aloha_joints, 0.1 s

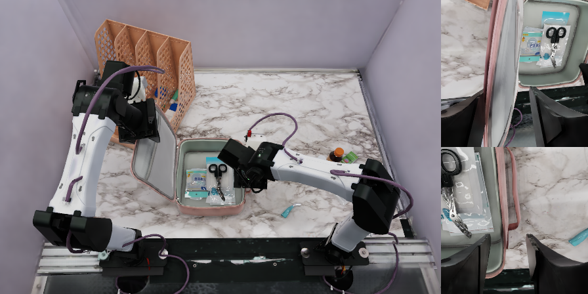R joints 58 94 70 -53 23 58, 202 -45 104, 43 -3 -90, -5 -100 1, 43. L joints -9 81 96 -81 8 -15, 256 237 277, 38 -18 -91, 5 -98 22, 51. Camera -172 50 968, 50 -1 -87, -1 -100 1
[-0.160, 1.409, 1.682, -1.419, 0.139, -0.267, 0.57, 1.016, 1.648, 1.227, -0.921, 0.399, 1.007, 0.48]

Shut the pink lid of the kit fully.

[-0.256, 1.417, 1.712, -1.417, 0.051, -0.343, 0.56, 0.892, 1.558, 1.286, -0.999, 0.346, 0.834, 0.53]
